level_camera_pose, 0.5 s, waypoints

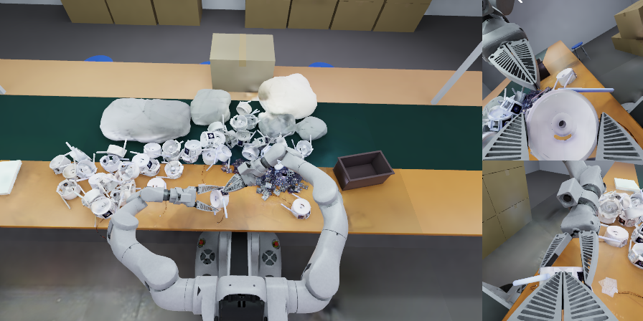R -51 1166 592, -74 61 -28, -39 -6 92, 0. L -95 1227 576, 95 30 8, -8 49 -87, 107. Camera 1373, 2 83 55, 100 -2 0
R487792398426561472461494592000 L476807394595530508492549413107

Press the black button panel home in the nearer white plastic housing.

R486795398426561473461494592000 L476807394595530508492549413068
